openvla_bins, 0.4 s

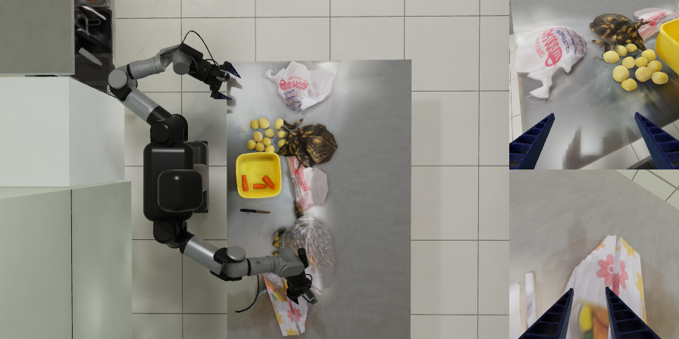R 216 605 1888, 26 80 55, -82 48 -31, 39. L -90 -366 1830, 77 32 55, -38 93 0, 103. Camera 1993, -2 1 -100

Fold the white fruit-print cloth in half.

126 120 112 128 128 128 130 128 128 128 128 128 128 255
